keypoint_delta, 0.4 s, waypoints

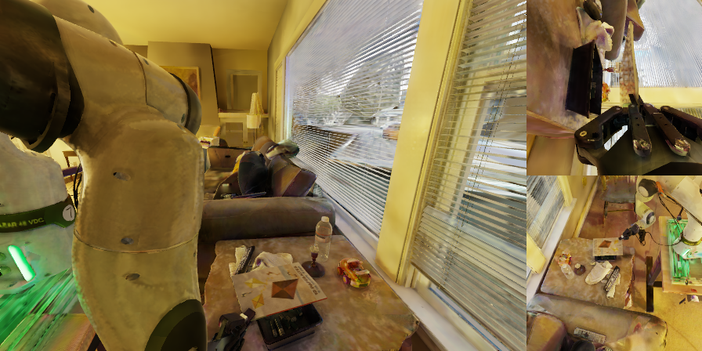R -23 458 371, 57 3 82, 0 -100 3, 5. Camera 587, 1 28 96, 100 -2 0

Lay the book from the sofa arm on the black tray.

R511553495502489500502499498
